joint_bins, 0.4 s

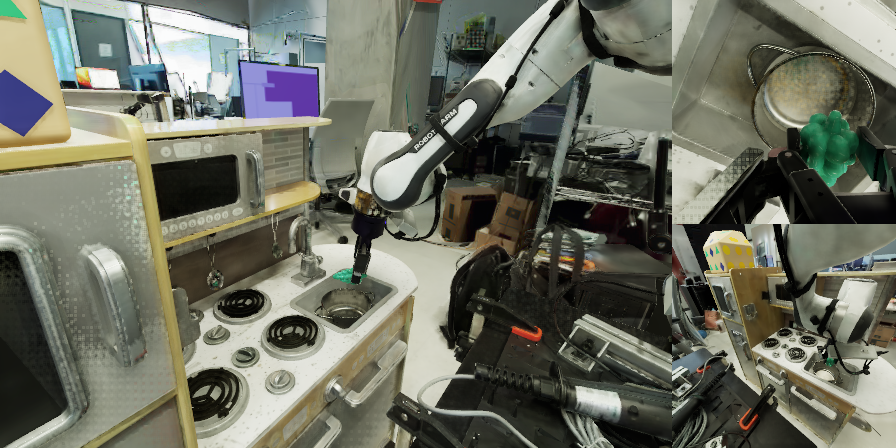R joints -44 66 28 -88 -38 150 -33, 661 -186 144, 11 8 -99, -57 82 0, 41. Camera 241 396 549, 60 -71 -36, -75 -66 3

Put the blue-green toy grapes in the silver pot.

128 128 128 127 128 128 128 4
